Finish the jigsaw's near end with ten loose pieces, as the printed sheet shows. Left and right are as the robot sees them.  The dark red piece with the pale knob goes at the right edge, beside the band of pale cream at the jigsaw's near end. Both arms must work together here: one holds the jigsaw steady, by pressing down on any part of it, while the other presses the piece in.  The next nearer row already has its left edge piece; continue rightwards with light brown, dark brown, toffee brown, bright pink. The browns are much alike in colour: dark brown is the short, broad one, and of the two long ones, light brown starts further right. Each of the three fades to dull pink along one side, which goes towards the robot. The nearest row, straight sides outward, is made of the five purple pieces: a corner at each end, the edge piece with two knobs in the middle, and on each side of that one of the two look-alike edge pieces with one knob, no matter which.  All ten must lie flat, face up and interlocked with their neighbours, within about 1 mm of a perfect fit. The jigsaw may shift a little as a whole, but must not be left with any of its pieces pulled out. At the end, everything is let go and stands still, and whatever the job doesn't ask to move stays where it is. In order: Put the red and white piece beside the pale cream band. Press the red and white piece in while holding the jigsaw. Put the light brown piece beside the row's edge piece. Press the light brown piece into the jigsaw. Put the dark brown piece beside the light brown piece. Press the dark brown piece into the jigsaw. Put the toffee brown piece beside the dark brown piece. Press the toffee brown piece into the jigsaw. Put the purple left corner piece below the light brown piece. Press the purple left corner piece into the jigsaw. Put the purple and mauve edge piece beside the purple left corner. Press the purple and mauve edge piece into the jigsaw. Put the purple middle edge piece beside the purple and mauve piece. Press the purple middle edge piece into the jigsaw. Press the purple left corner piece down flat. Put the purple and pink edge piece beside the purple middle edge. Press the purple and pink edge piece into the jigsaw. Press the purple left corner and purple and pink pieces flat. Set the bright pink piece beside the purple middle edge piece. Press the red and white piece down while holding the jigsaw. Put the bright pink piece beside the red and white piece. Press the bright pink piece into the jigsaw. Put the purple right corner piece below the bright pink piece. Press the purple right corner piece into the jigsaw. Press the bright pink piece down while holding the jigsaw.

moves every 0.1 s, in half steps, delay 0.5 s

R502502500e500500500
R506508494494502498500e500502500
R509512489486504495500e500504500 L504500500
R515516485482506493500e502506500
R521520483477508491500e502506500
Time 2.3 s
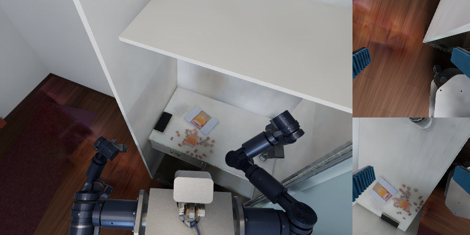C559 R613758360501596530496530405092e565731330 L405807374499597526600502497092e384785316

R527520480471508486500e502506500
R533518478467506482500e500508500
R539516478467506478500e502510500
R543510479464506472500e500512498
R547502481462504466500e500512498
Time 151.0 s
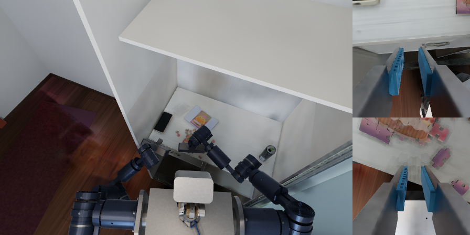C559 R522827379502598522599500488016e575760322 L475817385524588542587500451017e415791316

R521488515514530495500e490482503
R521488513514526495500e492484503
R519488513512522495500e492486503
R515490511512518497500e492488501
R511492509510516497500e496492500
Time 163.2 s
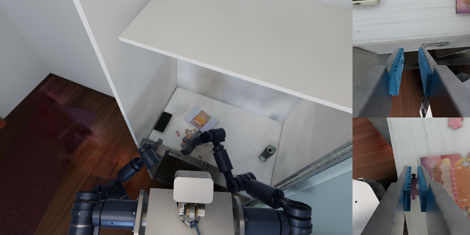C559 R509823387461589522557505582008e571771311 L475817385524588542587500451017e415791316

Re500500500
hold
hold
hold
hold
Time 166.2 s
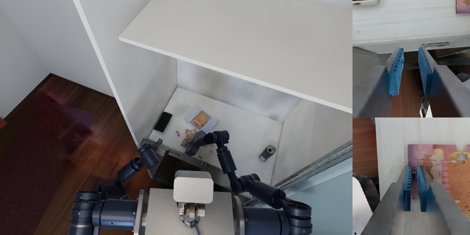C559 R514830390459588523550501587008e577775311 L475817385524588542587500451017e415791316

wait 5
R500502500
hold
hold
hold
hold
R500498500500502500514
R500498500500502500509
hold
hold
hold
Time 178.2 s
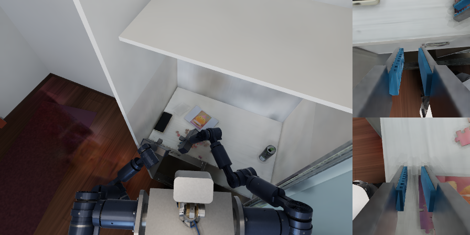C559 R503830392457588520552506585016e571765316 L475817385524588542587500451017e415791316

hold
hold
hold
hold
hold
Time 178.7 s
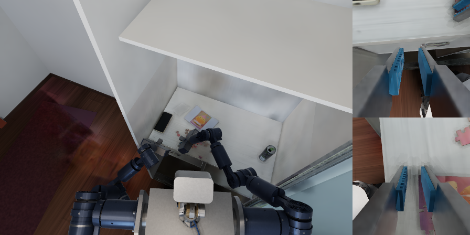C559 R503830392457588521552506585016e571766316 L475817385524588542587500451017e415791316

hold
hold
R502500498
R502500496500498498500
hold
R504500498
R504500496500498500500e518508503
R502502496e520508505
R502500498
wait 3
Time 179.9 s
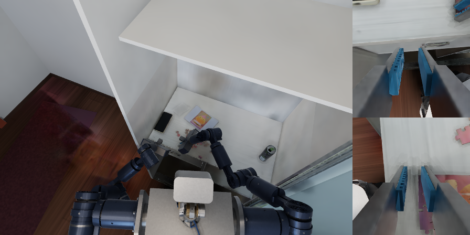C559 R503830392457588520551505586016e571766316 L475817385524588542587500451017e415791316

R502500498
hold
hold
R500502500
hold
hold
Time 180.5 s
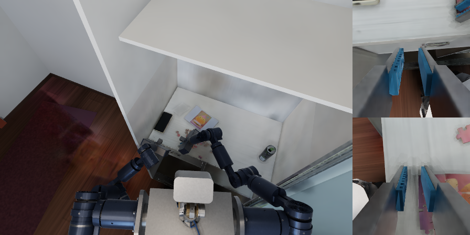C559 R504830392457588520551505586016e574767317 L475817385524588542587500451017e415791316

R498492504502498502500
R499486508
R516480507504494498500
R534474506508490494500
R561482510503484492500
R581490513499478492500
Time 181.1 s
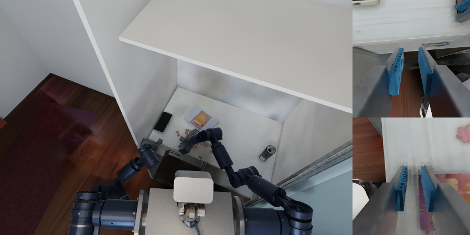C559 R504830392457588520551505586016e574767317 L475817385524588542587500451017e415791316

R589496514498476494500
R589500514498476494500
R575502509500482494500
R561504506502488496500
R540512503502492498500
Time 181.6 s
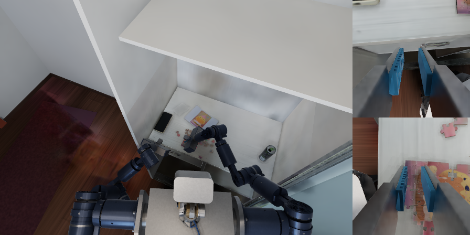C559 R513826393459589518541500591016e579767319 L475817385524588542587500451017e415791316

R524516502500494498500
R512512501
R502508500
hold
hold
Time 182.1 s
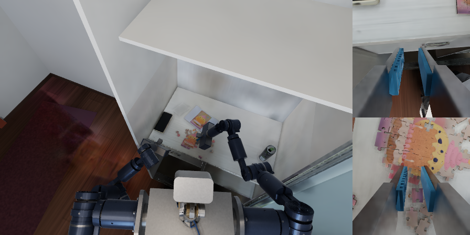C559 R533827396461591511524499597016e590766325 L475817385524588542587500451017e415791316

hold
hold
R502504500
R504508502498502500500
R502504502
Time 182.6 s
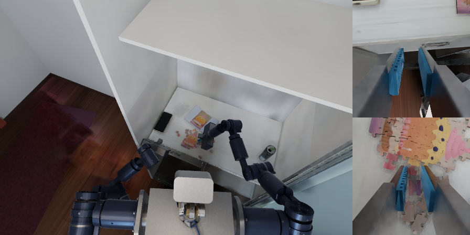C559 R535829396461592509522500598016e591767325 L475817385524588542587500451017e415791316

R500502500
hold
hold
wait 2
R500504500498500500500
R500508502
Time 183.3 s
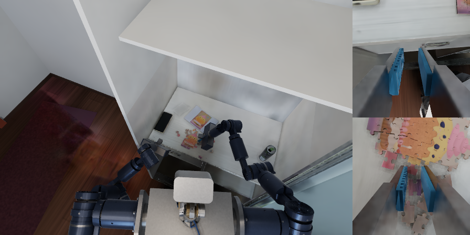C559 R536830396461592509523501597016e591766325 L475817385524588542587500451017e415791316

R500504502498500498500
R500502500
hold
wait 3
R500500500500500500484
R500500500500500500485
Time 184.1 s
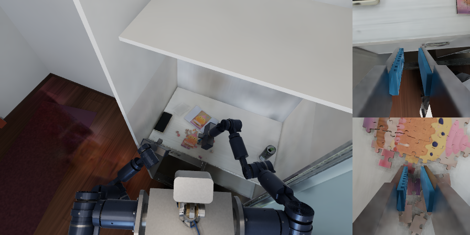C559 R536831397462592507523502597015e591765326 L475817385524588542587500451017e415791316

R500500500500500500493
R500500500500500500493
R500500500500500500493
hold
R500492506
R499486512504500502493
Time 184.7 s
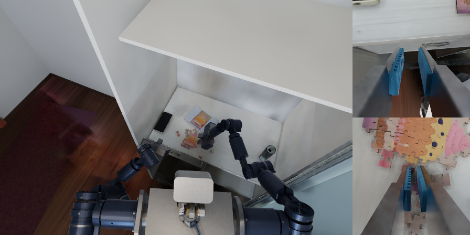C559 R536831397462592508523501597007e591764327 L475817385524588542587500451017e415791316

R500478494504484502493
R500474472500468500493
R503482456500452500493
R505490446500440500493
R506496441500438498493
R506498443500438500493
R505502452500448500493
R505506458500460500493
